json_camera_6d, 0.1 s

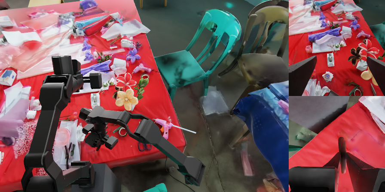R -234 254 924, -16 78 61, -86 -41 29, 8. L -259 -75 743, -1 -27 96, 100 -4 0, 85. Camera 975, -1 -56 -83
{"right": {"position": [-0.234, 0.254, 0.924], "rotation": [-0.477, 0.480, -0.736, -0.865, -0.407, 0.295], "gripper": 0.008}, "left": {"position": [-0.259, -0.075, 0.743], "rotation": [-0.036, -0.961, -0.273, 0.999, -0.036, -0.002], "gripper": 0.085}}

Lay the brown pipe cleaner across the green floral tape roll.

{"right": {"position": [-0.223, 0.251, 0.926], "rotation": [-0.582, 0.433, -0.688, -0.793, -0.489, 0.364], "gripper": 0.001}, "left": {"position": [-0.259, -0.075, 0.742], "rotation": [-0.036, -0.961, -0.273, 0.999, -0.037, -0.002], "gripper": 0.086}}
